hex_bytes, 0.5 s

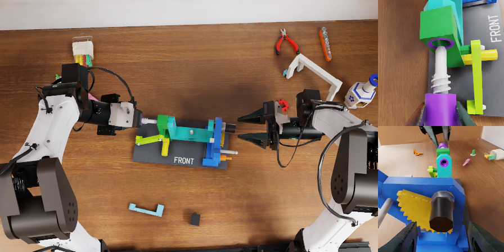R 146 772 296, -98 17 6, 7 4 100, 45. L -139 781 322, 67 73 14, -8 26 -96, 23. Camera 906, 1 93 36, 100 -1 0

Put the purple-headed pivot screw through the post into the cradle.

80080080080080080084386E80086281D8017F5E5C
